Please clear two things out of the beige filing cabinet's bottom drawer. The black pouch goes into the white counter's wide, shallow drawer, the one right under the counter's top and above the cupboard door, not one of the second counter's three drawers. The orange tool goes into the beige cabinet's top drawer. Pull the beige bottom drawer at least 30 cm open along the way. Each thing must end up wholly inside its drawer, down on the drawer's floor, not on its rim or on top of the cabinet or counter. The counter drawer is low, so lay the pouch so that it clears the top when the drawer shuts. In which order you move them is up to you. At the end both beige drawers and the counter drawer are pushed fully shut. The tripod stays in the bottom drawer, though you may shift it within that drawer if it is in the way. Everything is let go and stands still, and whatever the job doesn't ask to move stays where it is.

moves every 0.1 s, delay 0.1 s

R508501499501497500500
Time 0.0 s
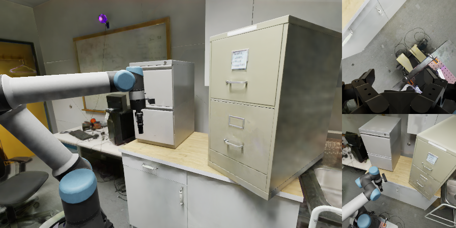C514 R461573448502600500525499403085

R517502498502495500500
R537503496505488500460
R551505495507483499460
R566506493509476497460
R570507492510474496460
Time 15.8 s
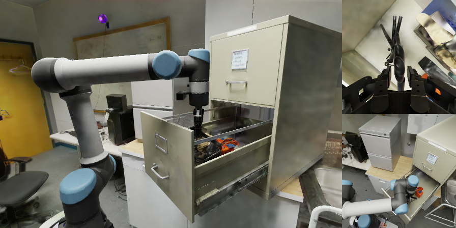C514 R527563407499600500521500598028

hold
R500500499500500500527
R500500499500500500527
R500491500500500500527
R500483500500500500519
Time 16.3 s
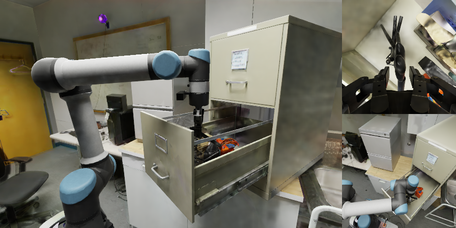C514 R527563406499600500521500598042

R500469500500500499507
R500463500
R507467500498501499500
R513477500496503500500
R531488502494508499520
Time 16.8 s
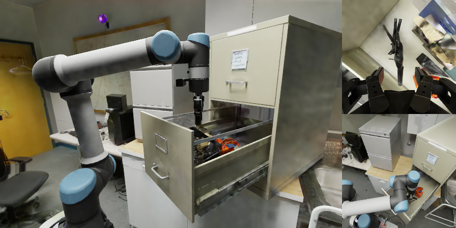C514 R529550406501600499522501598055

R545492505493512497520
R560507512496520497519
R564519517500525498507
R563534521506530501500
R559539522508532502500
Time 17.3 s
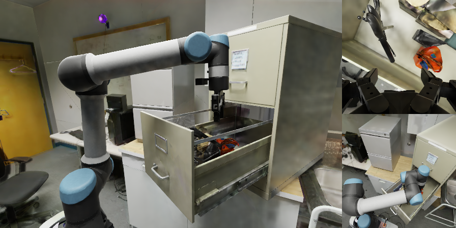C514 R551552411502600493547505588075

R550545521510532504500
R543546518510532505500
R528537512508524505500
R518527507505518504500
R508513503502508502500
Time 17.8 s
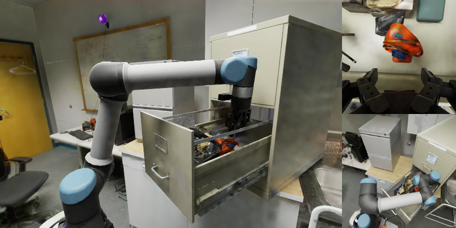C514 R570570419495600507581500558075

R504506501501503501500
hold
hold
hold
hold
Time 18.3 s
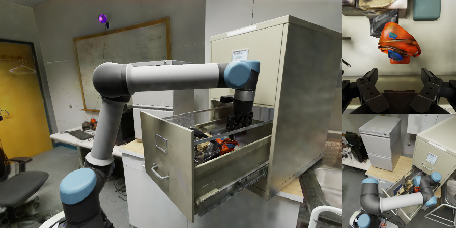C514 R571572419494599509584500555075

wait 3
R501509500
R501517501
R501534503
R500544504
R499550505
R497547505
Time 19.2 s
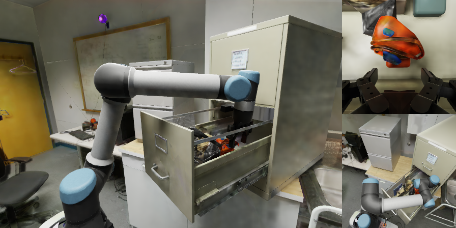C514 R572587420494599509584500554075

R497537504
R497528504
R498514503500499500460
R498507502500499500460
R498502501500499500460
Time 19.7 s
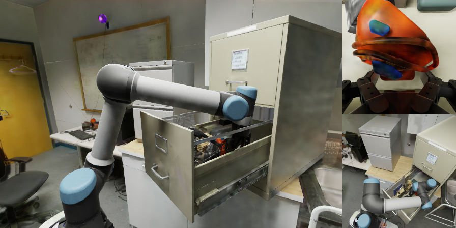C514 R571597421494599509584500555066

R499501502500500500460
R498501502500500501460
R498501501500500501460
R499494501500499500460
R499487501
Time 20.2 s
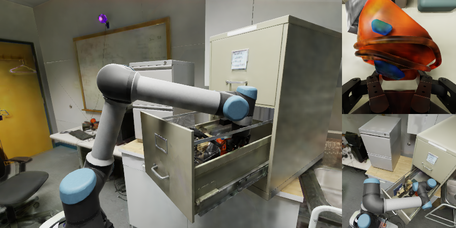C514 R571597421494599509584500555053

R500472500
R500460499
R501461499
R500468499
R500482499
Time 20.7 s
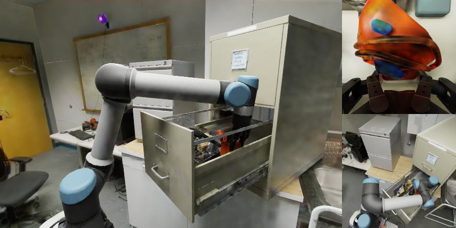C514 R571586421493599509583501556053

R500488499
R500494499
R500494499
R500495500
R500497500
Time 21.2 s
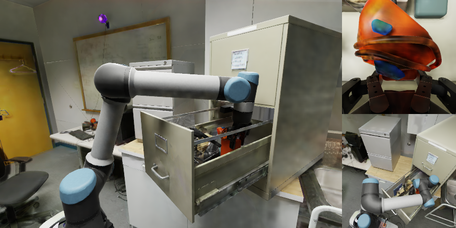C514 R571583421494599509583500556053

hold
hold
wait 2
R500492500
R500483500
R500463500
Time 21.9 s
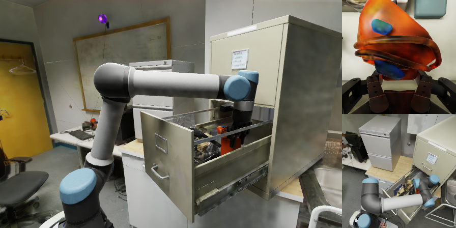C514 R571581420494599509583500556053

R500450500
R496441504502502500490
R492441508503504499490
R481445520508509498490
R473447529511512497490
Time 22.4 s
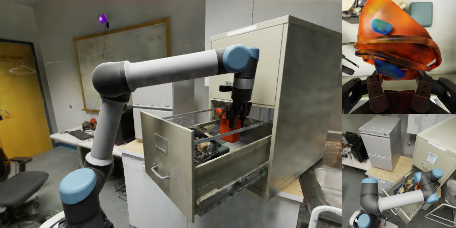C514 R569558422495599512585498553053

R465452539514513497490
R463453542514512498490
R460458546513509499490
R459461548512507500490
R458468552511504501490
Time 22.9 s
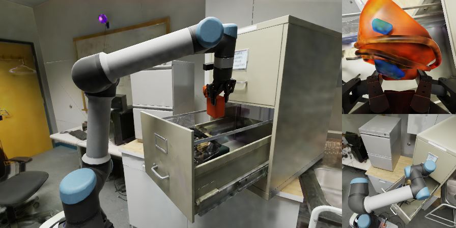C514 R552535442503594533593485534053

R457473554510503502490
R455484557508500503490
R454491558506498503490
R454505559503494504490
R455513558502493504490
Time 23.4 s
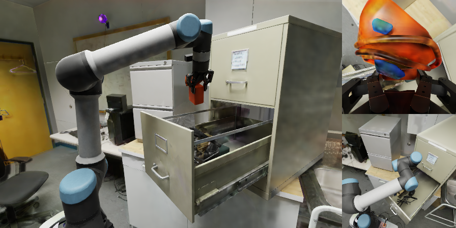C514 R534527464501590543593484532053

R457526556499491504490
R458532553498490504490
R461540550496489503490
R463545548496488503490
R466551546495488502490
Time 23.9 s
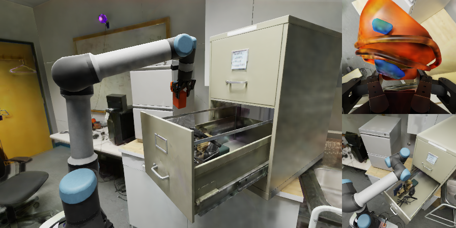C514 R515538487490591540588490546053

R467554544494488502490
R468557542493488500490
R469558540493488500490
R470560539493488499490
R471562538494488499490
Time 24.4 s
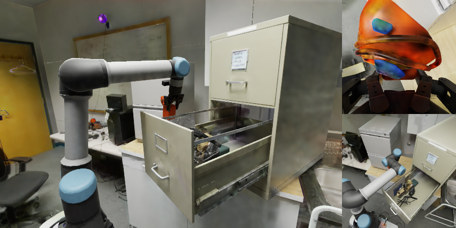C514 R499563508483595527577495564053

R471563536494488498490
R471564535494488498490
R472565534493489497490
R473567533494489497490
R475568531494489496490
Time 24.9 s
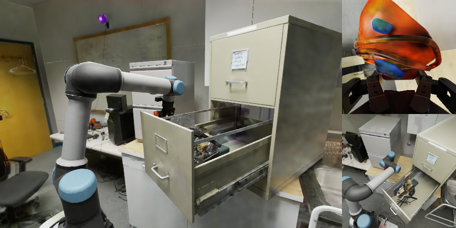C514 R486590524484597516564498577053

R475568529495489496490
R478565526495490496490
R479562523495491496490
R484556517496493496490
R486552513497494497490
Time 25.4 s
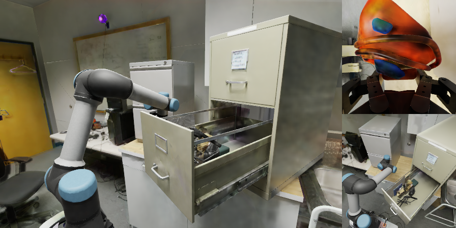C514 R477616535490599507552500585053

R492543506498497499490
R495537503
R498527499
R498521499
R498512499
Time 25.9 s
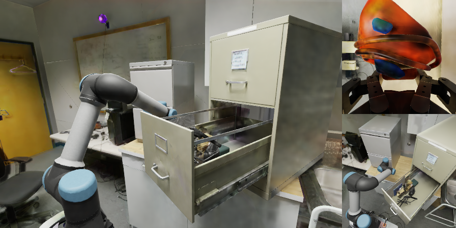C514 R476629537491599505550500587053

R498508499
R498506499
R498506499
R499506499
R499504499
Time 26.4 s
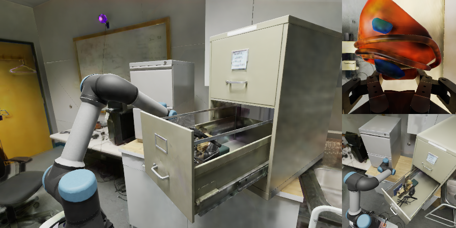C514 R475631537491599505550500587053

R499502500
hold
hold
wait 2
R500500500500500500522
R500500500500500500522
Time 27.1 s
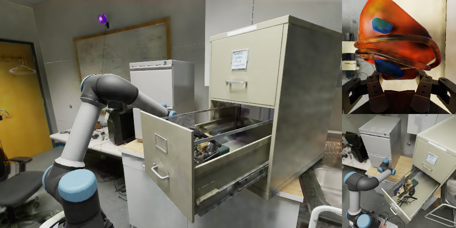C514 R475631536490599505550501587053

R500500500500500500522
R500500500500500500516
R503493498
R506486497
R509475492501501497500
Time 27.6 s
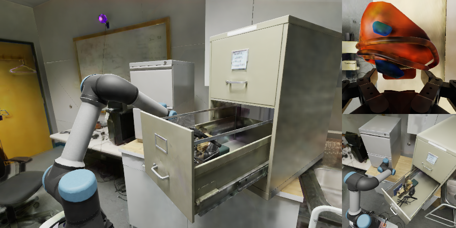C514 R476630536490599505550501587075

R509468488502502493500
R502466478506505484460
R494469472508507477460
R481472464513511471460
R475472462516513469468
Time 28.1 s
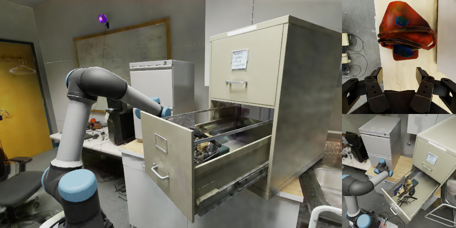C514 R476618528512599512553483583051

R466480462519513472483
R463488466519512475493
R460507474516508480500
R460520481513506483500
R462540492508502487500
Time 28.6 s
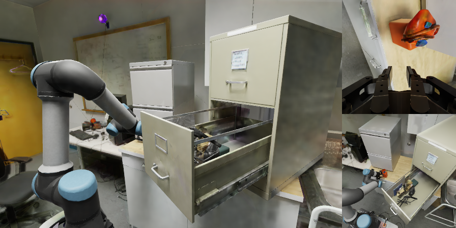C514 R461613514553579531551441563026

R463552498505501489500
R467562505502499490500
R470564507501499490500
R474565510501499490500
R475565512502499490500
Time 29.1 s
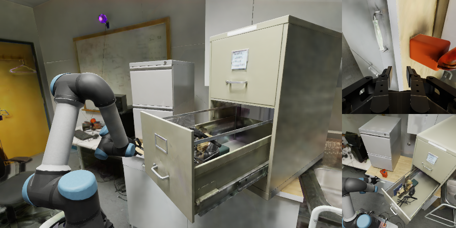C514 R446637515566566537540429558026

R480560513505500491500
R484554513506500492500
R497541512506501494500
R505533512504501496500
R514521510
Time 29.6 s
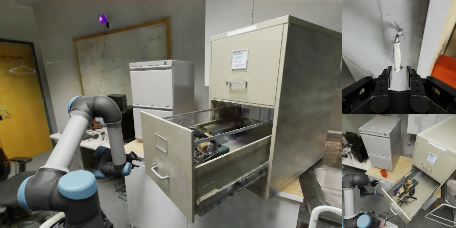C514 R439661521573554541530420552026

R515516509
R511508505
R505505502
R501501499
R501501499
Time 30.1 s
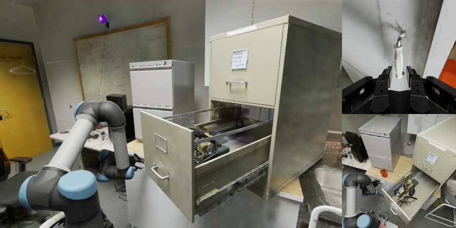C514 R443666524574553542530419551026

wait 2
R506505502
R511508505
R519513509
R522515511
R521516511
R516515509
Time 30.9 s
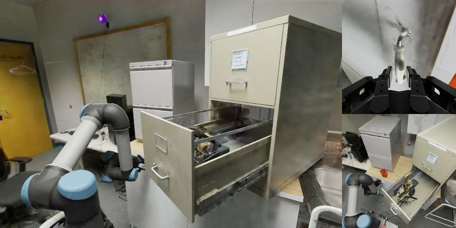C514 R450670527574553541530419551026

R509513506
R504512504
R501507502
R500503501
R498500496499499500500
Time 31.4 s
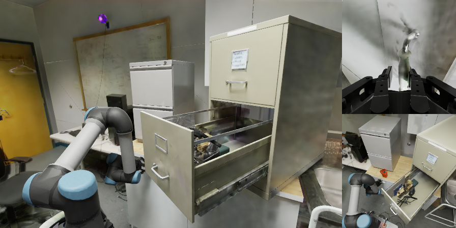C514 R453675529574553541530419551026

R496500493
R493499487498500501500
R490499483497500501500
R485499474495500502500
R481499468494500503500
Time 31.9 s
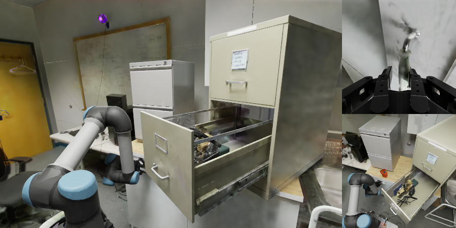C514 R450675525573555540530421553026

R475499457493500504500
R472499451492500505500
R469499446492500504500
R468499445493500504500
R467498444496500502500
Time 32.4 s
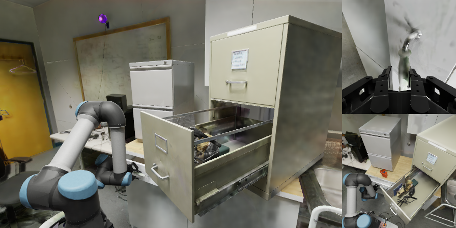C514 R439675505570563534535429561026

R467498444497500502500
R470498448
R472498452498500501500
R477498461
R480498466
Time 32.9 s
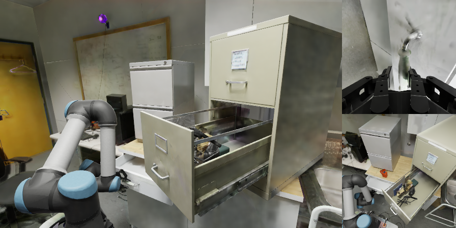C514 R426675482568566531537432564026

R486498477
R490499482499499500500
R495500492
R498500495
hold
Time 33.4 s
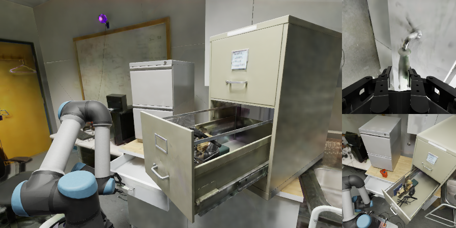C514 R421674473568566531536433565026

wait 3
R496493499
R492486499
R485475495500501501500
R480469492
R490460491503505502500
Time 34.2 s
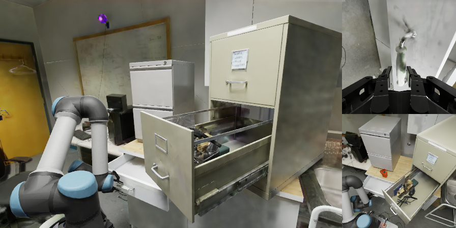C514 R417669472568567530537434565026

R502456494505507502500
R518445496509511503500
R523437497511513503500
R530431497514515504527
R531432498515515504527
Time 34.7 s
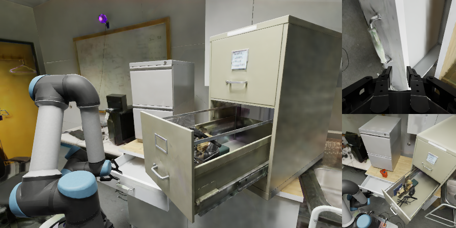C514 R422643469569567527550429549027

R534433498517515503526
R535433498517516503513
R536434497518516502500
R537434497518516502500
R538434496518516502500
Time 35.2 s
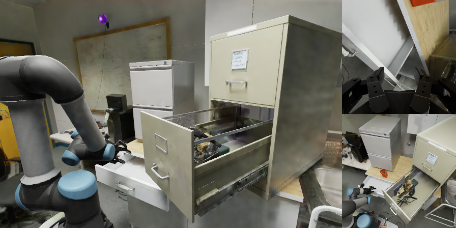C514 R436617468573563527560423519053

R539434496517516503500
R539435495517516502500
R540436494516516502500
R541436493515515502500
R542436492514515503500
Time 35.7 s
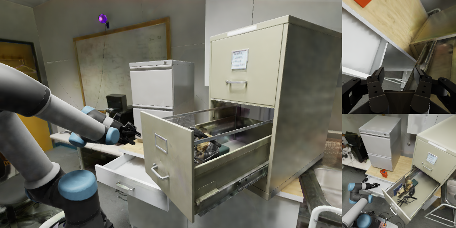C514 R454588465577560524564425484053

R544438490514515503500
R545440488513515504500
R547442486512515505500
R548443485511515505500
R551447482510516506500
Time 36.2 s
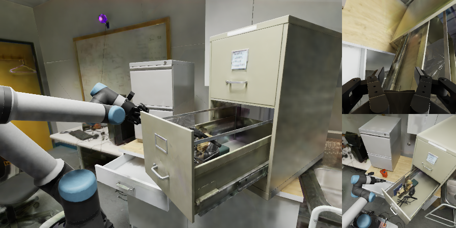C514 R474562460577561517561435456053

R553450480510516507500
R557457476509517509500
R559463474508516511500
R562476471506516514500
R563484470506515516500
